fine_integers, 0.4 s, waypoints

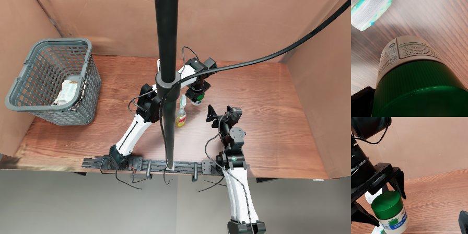R 244 -213 209, 99 17 0, 16 -94 -29, 99. L 358 -126 136, 12 -16 -98, 73 -65 20, 72. Camera -159 -11 880, 45 0 -89, 4 -100 2
24367,-21316,20904,-20137,1293,-19588,9922,35781,-12645,13589,26822,12043,699,7221

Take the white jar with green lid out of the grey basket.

24365,-21312,20924,-20121,1287,-19601,9940,35859,-14976,9060,27064,11577,125,6616
